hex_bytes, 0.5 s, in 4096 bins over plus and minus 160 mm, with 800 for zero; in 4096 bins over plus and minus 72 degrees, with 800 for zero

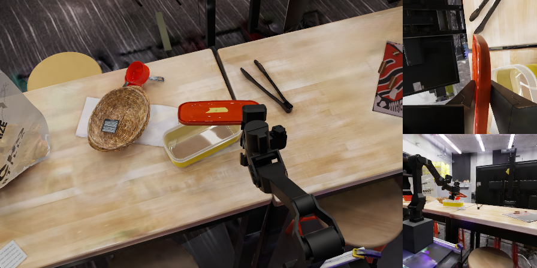R 116 1133 712, -8 40 91, 0 91 -40, 10. Camera 1292, -1 86 51, 100 1 0

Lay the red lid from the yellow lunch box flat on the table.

7EA808807800800800FFF
